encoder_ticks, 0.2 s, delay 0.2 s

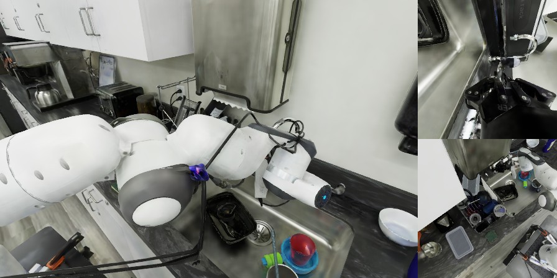R joints -41 74 12 -56 67 110 -28, 765 -248 210, 61 73 -32, 30 16 94, 15. Camera 67 -451 742, 72 46 -51, 52 -85 -3
1578,2888,2188,1408,2809,3304,1729,15

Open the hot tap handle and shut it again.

1580,2840,2192,1321,2857,3364,1696,0
